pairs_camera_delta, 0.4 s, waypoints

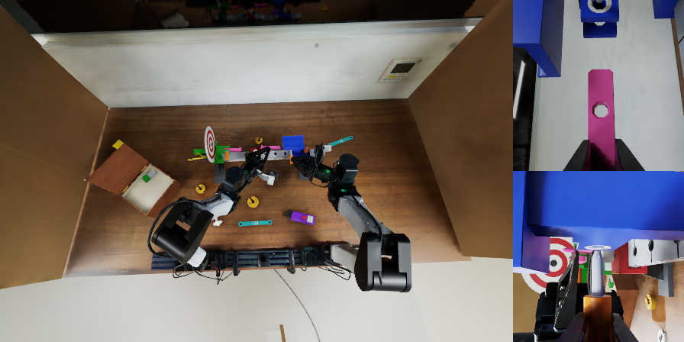R 140 -38 761, -86 -40 32, 18 35 92, 13. L 40 -78 779, 63 -73 26, 1 35 94, 13. Camera 909, -1 -35 -94

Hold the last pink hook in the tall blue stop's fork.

R: grip=-13 | L: position x=+8 y=+1 z=-1 rotation rx=+0.3 ry=-0.2 rz=-0.9 grip=-13
